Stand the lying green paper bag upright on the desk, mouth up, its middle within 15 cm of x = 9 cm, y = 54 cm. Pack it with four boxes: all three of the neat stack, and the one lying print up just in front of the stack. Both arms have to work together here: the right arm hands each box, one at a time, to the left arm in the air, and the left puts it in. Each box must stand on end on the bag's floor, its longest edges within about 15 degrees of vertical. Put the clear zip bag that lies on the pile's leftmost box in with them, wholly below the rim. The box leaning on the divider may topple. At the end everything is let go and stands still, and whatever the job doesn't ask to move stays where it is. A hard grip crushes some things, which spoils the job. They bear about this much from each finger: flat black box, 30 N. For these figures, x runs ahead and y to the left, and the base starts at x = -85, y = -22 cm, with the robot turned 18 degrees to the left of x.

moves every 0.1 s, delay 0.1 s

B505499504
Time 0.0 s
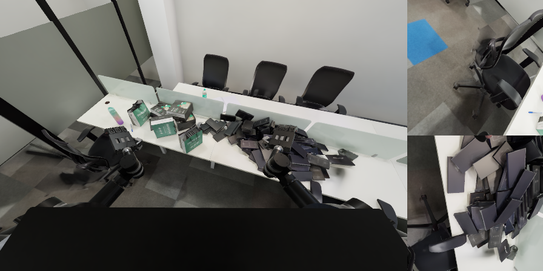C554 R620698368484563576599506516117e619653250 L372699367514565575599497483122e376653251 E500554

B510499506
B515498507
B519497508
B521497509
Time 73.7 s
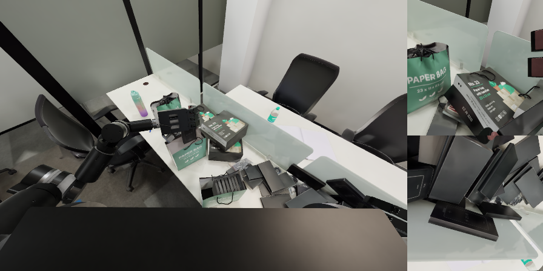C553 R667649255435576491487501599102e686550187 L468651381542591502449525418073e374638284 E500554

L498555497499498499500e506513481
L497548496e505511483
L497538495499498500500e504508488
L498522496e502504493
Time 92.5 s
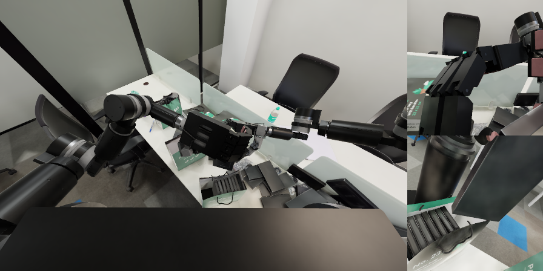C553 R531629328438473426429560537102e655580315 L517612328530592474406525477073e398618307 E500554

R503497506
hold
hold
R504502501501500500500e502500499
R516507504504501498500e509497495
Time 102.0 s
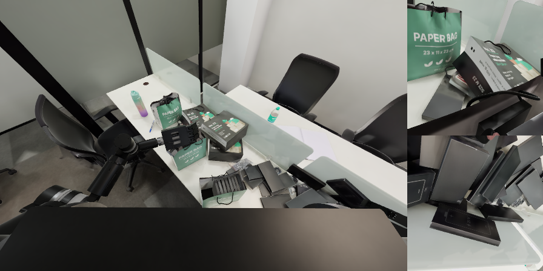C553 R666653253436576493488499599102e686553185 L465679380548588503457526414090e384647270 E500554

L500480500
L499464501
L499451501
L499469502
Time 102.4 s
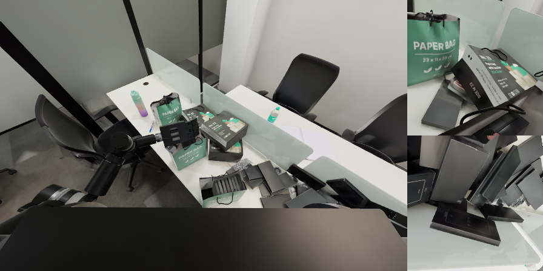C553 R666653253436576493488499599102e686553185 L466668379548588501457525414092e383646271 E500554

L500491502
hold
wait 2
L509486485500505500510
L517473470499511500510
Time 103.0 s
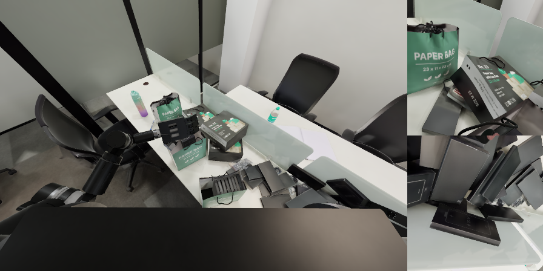C553 R666653253436576493488499599102e686553185 L466662378548588501455526414096e382645273 E500554

L519468467500513501500
L519467468500513501500
L520468467500513501500
L520468467500513501500
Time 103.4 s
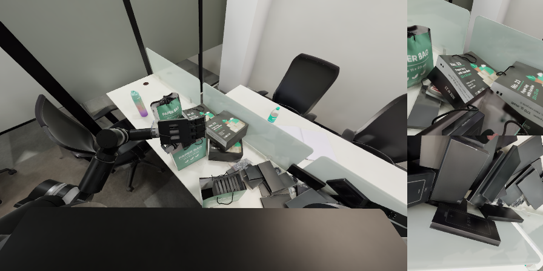C553 R666653253436576493488499599102e686553185 L475649364546588491439524424102e380643276 E500554

L520467467500513501500
L520467468501513501500
L520467467500513501500
L520467467500512500500
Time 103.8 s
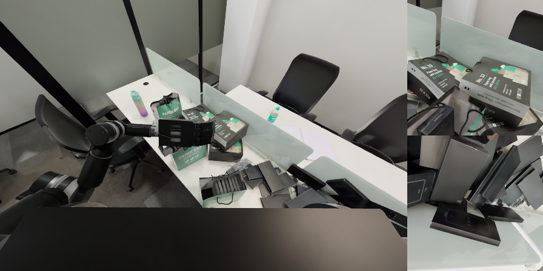C553 R666653253436576493488499599102e686553185 L484635349542589481425522438102e381640283 E500554

L521467467500512500500
L521467466500513501500
L521467467500513501500
L521467467500513500500
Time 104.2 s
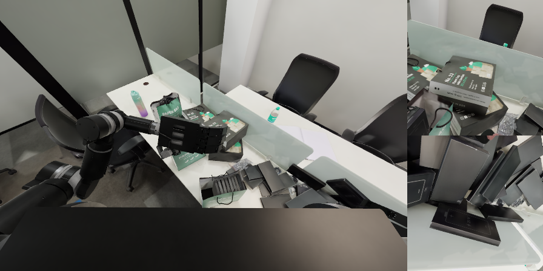C553 R666653253436576493488499599102e686553185 L493622335537589473414521453102e386634292 E500554

L521467467500513500500
L521467466500513501500
L521467466500513501500
L521467466500513500500
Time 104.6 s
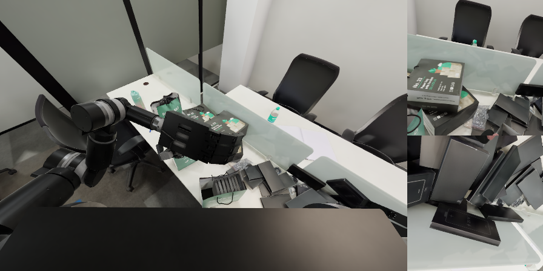C553 R666653253436576493488499599102e686553185 L502608320529589465406519471102e394626300 E500554

L512481481500508500500
L503495496
hold
hold
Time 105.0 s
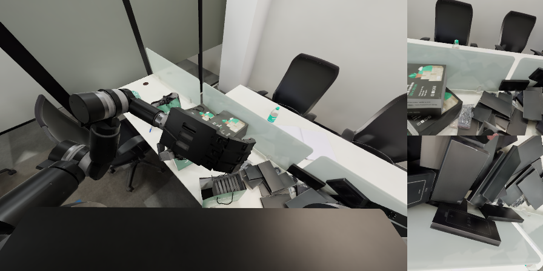C553 R666653253436576493488499599102e686554185 L506602314526589462404519480102e400621304 E500554

hold
R501502500e500501499
R503506499e500507498
R506511499e500514498
R509516500501501500500e500522498
R511521501502501500500e501529499
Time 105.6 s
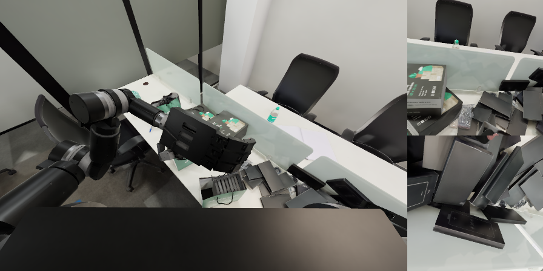C553 R668657252436576493488499599102e686558185 L506602314526589463404519479102e400621304 E500554

R512526501e501535501
R512529503502499501500e501540504
R512531506e502543508
R513533509e502542512
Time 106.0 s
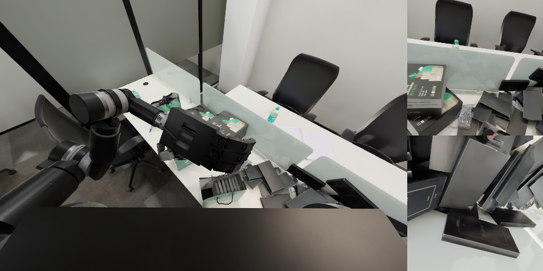C553 R673668252435576494488497599102e686573186 L506602314526589463404519480102e400621304 E500554

R513532511501499500500e502542516
R512531513500498501500e502541520
R512529515e502539523
R512526518500499500500e502535525
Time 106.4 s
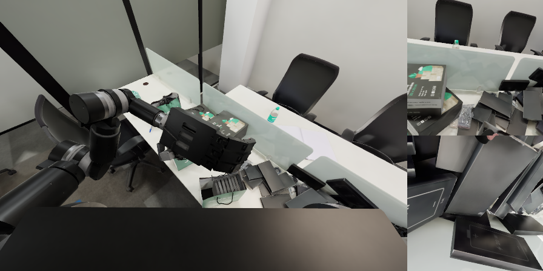C553 R678682256435575493486497599102e687590193 L506602314526589463404519480102e400621304 E500554

R512523518500498500500e503530526
R511519517e503526526
R510514516500499500500e502520522
R508510513e501515518
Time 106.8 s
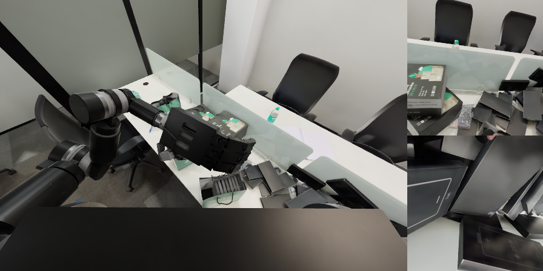C553 R683691262435575491484498599102e688602202 L506602314526589463404519480102e400621304 E500554

R507507511e501510513
R504504506499500499500e500505508
R501501503e500501502
R500500501
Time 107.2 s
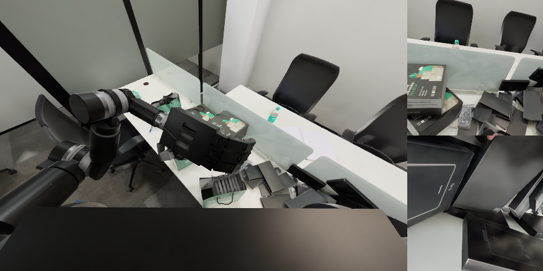C553 R685694266435575490483499599102e688606208 L506602314526589463404519480102e400621304 E500554

hold
hold
hold
R500501499
R499502499
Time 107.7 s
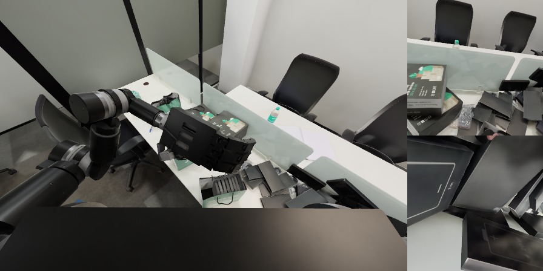C553 R685694266435576490483499599102e688606207 L506602314526589463404519480102e400621304 E500554

R499502500
R499502500
R500503500500500501500
R500503499
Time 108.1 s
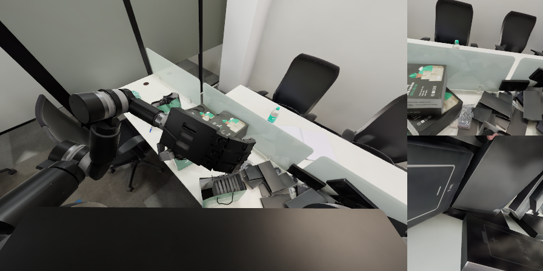C553 R685695266435575490483499599102e688607208 L506602314526589463404519480102e400621304 E500554

R499502501
R499502500
R499502499
R499502499
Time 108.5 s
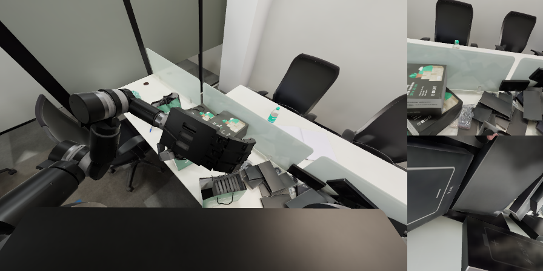C553 R685695266435575490483499599102e687608209 L506602314526589463404519480102e400621304 E500554

R499503500
R500503500499500501500
R500502500
R499502500
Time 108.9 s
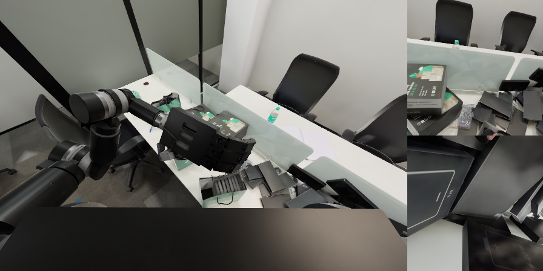C553 R684697266434574489483500599102e687610210 L506601314526589463404519480102e400621304 E500554

R499502499
R499503500
R499503500
R499502500
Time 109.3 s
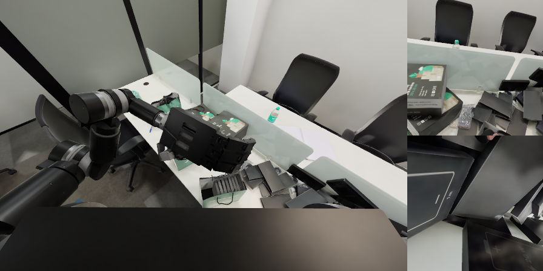C553 R684698266434574489483500599102e687610210 L506601314526589463404519480102e400621304 E500554

R500502500
R500502499
hold
hold
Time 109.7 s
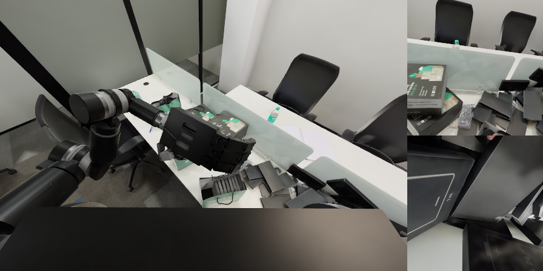C553 R684698265434574489483500599102e686611211 L506601314526589463404519480102e400621304 E500554

hold
hold
R500500500500500501466
R500499500500500501466
hold
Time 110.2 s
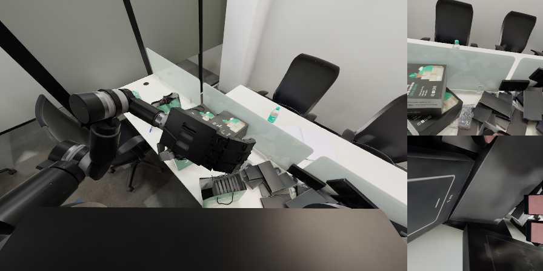C553 R684698265433574489483500599069e686611211 L506602314526589463404519480102e400621304 E500554

hold
hold
hold
hold
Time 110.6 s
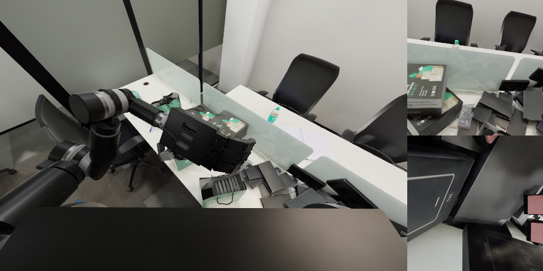C553 R684698265433574489483500599068e687610210 L506602314526589463404519480102e400621304 E500554

R495479497
R490459493
R480456493497499501500
R472461500495498502500
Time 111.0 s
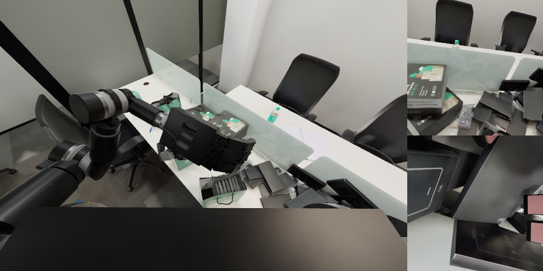C553 R681687265433574489484500599068e689599202 L507602314526589462404519480102e400621305 E500554

R466465507494497503500
R463469512493497504500
R462469513493497504500
R462469513494497504500
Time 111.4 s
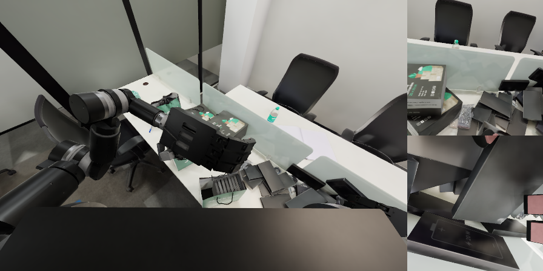C553 R666672269430569481481508598068e694578199 L506602314526589463404519479102e400621304 E500554

R462470513494497504500
R463470513493497503500
R462470513493497503500
R461471512493497504500
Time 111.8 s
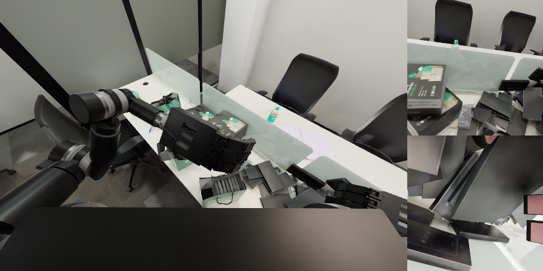C553 R650659275428563472477515596068e699561207 L506602314526589463404519479102e400621304 E500554

R462471512493497504500
R463470513493497504500
R480483508497498502500
R496496502
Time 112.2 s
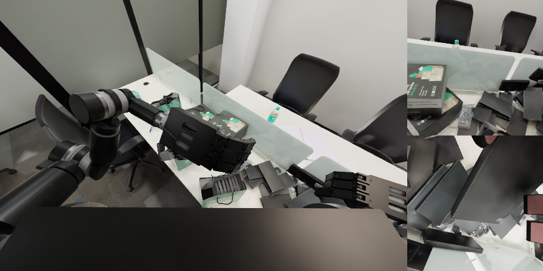C553 R635648280426556463472523593068e700551214 L506602314526589463404519479102e400621304 E500554

hold
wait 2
R500500502e501500502
R499500508498499500500e503500512
R498501516495498501500e507500525
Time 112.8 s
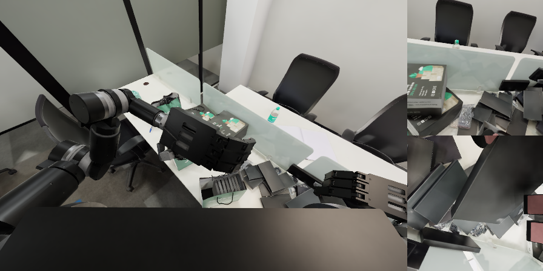C553 R634647281426556463471524593068e700551216 L507602314526589462404519480102e400621305 E500554

R495502524493497502500e509501538
R490502532492497502500e509502549
R483502538492496503500e507503559
R473502542490495504500e503507568
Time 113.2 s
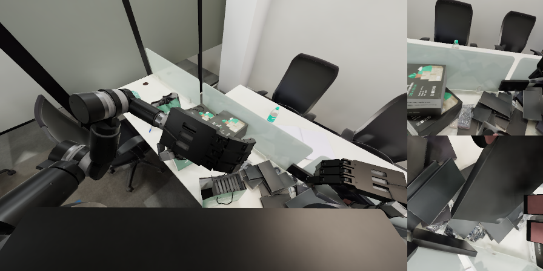C553 R631648293426549454467533589068e702552233 L506602314526589462404519479102e400621304 E500554

R463502545488495505500e498510574
R452499548488494506500e490512578
R440498545487494507500e482517579
R429496542487494508500e474520578
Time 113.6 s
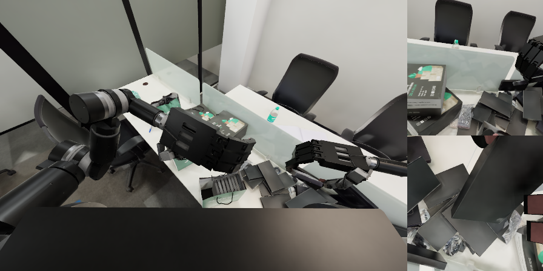C553 R613648312426533441458546578068e699557263 L506602314526589463404519479102e400621304 E500554

R420494536486494509500e466522575
R413491528485494510500e460525570
R410487520485494510500e455526562
R410484512485495510500e452525554
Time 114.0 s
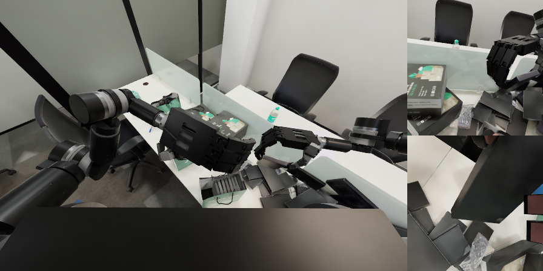C553 R578644325428509431446556563068e684566293 L506602314526589463404519479102e400621304 E500554

R414482505485495510500e451524546
R422481499486495510500e452522537
R432481496488495508500e457519529
R444483494489496506500e464516521
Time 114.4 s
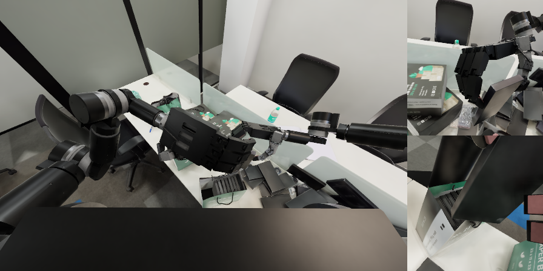C553 R544636327434483427434560546068e664575311 L506602314526589463404519479102e400621304 E500554

R459487495492498505500e473511514
R477492496496499503500e484506507
R492497498e494502502
hold
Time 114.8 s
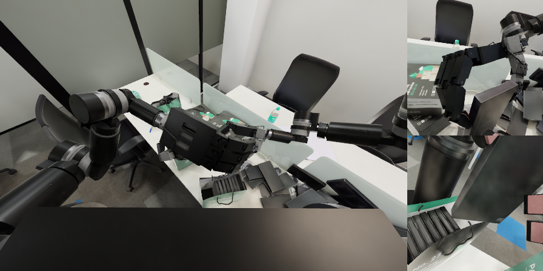C553 R529632325437472427430560538069e654580316 L506602314526589463404519479102e400621304 E500554

hold
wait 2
L504502504e502499501
L514509515e506495504
L523518525498501501500e510491506
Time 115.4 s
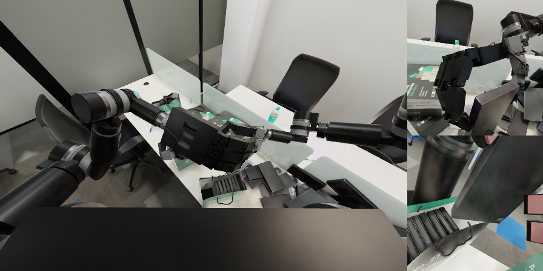C553 R529632324437472427429560538069e654580316 L508603316526589463404519479102e401620305 E500554

L526524530e512488508
L523525529e511489507
L514518519e508493504
L505507507e504497502
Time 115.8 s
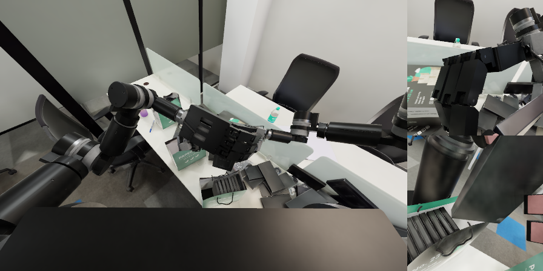C553 R529632324437472427429560538069e654580316 L517612328525589461404518480102e404616307 E500554

hold
hold
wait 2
L500500500499499500471
L500499500499499500471
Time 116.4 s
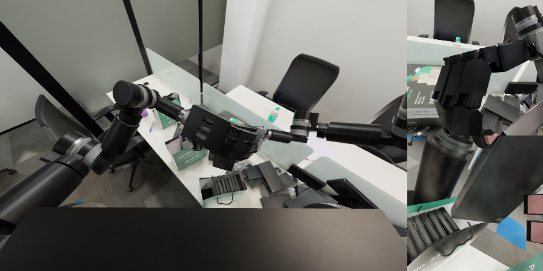C553 R529632324437472427429560538069e654580316 L518613329525588461404518480088e405616308 E500554

hold
hold
hold
hold
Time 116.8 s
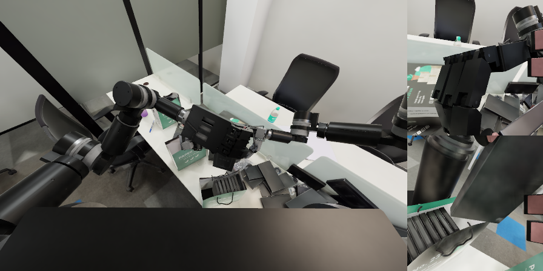C553 R529632324437472427429560538069e654579316 L518613328525588460404518479073e405616307 E500554

R500500500500500500529
R500500500500500500529
R510488514500500500509
R519476528
R512485519
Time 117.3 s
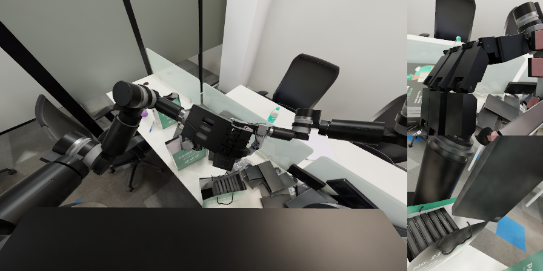C553 R532628328438471427429560537097e655577316 L518613329525588460404518479073e405616307 E500554

R503497505
hold
hold
R503501501e502499499
R512504503501501499500e508498495
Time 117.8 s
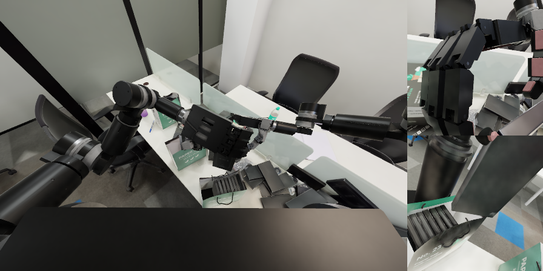C553 R534626332437472427429560538096e656574316 L518613329525588460404518479073e405616307 E500554

R524508506504504497500e519497489
R536511508506506496500e528495483
R547513509506507495500e534494477
R556515508507508494500e539493470
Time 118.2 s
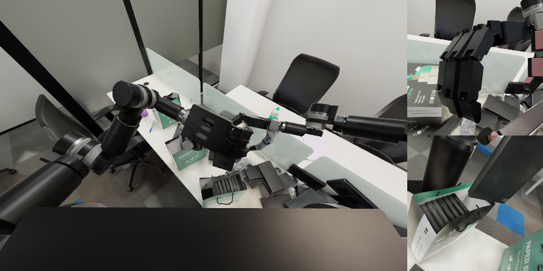C553 R546630334432480430435560546096e665572311 L518613329525588460404518479073e405616307 E500554

R563515506509510493500e542491463
R570516503510511492500e544488456
R575515499510511491500e543487449
R578514494510512490500e541485442
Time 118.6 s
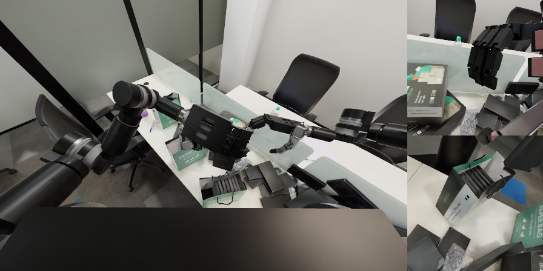C553 R573637337421498439449559563096e682568295 L518613329525588460404518479073e405616308 E500554

R579512489510512489500e537484436
R579510483510512489500e532483432
R576507479511512488500e525481429
R572506474510512488500e518481427
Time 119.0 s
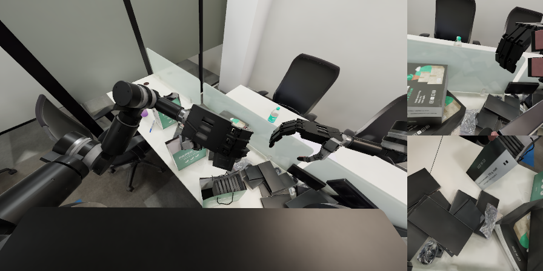C553 R607642332413520454471553580096e698561268 L518613329525588460404518479073e405616308 E500554

R568503471509511487500e511481426
R562501468508510487500e504481428
R556499468508510488500e498482432
R549499467507510488500e493483437
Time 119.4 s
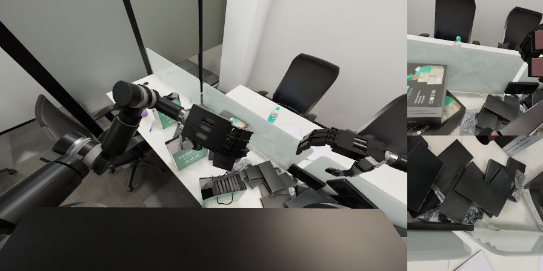C553 R635643320414542472493544589096e702553238 L518613329525588460404518479073e405616308 E500554

R541496470507508489500e489485442
R535496471505507490500e487487450
R528496476504506491500e486489458
R521497480503505493500e487491468
